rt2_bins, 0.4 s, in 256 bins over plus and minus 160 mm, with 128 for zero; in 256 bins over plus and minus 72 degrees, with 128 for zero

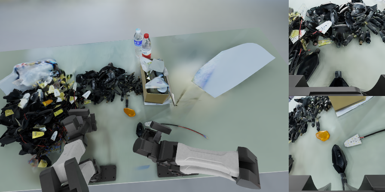R 129 -34 66, 72 21 -67, -21 -85 -49, 28. L 266 250 19, 83 -3 -56, -3 -100 0, 49. Camera -97 -44 844, 53 -2 -85, -6 -100 -2

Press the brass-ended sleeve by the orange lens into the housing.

0 208 154 139 110 152 135 141 129 112 149 128 128 106 125
